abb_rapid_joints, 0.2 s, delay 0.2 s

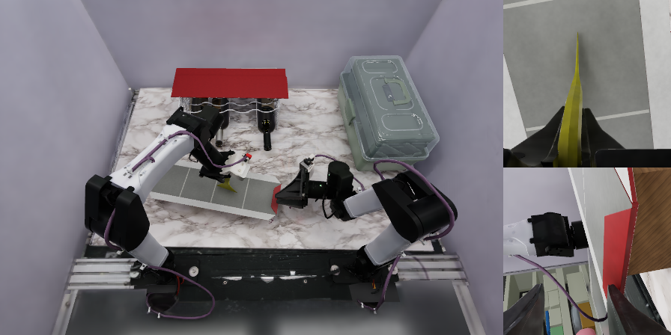R joints 21 96 18 59 -56 75, 209 -53 95, 19 96 -19, -5 -18 -98, 38. L joints -26 94 81 -74 33 85, 248 122 147, -19 -50 -85, -93 37 -1, 7. Camera -110 43 852, 49 -1 -87, -1 -100 0
T_ROB_R: MoveAbsJ [21.0,95.5,18.1,58.9,-56.0,74.7], vmax, fine, tool0;
T_ROB_R: g_MoveTo 38.3;
T_ROB_L: MoveAbsJ [-26.3,93.9,81.3,-73.9,32.9,84.9], vmax, fine, tool0;
T_ROB_L: g_MoveTo 7.2;

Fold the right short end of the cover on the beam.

T_ROB_R: MoveAbsJ [19.8,96.7,19.6,60.5,-57.2,75.2], vmax, fine, tool0;
T_ROB_R: g_MoveTo 38.7;
T_ROB_L: MoveAbsJ [-26.2,94.7,80.9,-74.0,32.0,84.6], vmax, fine, tool0;
T_ROB_L: g_MoveTo 0.0;
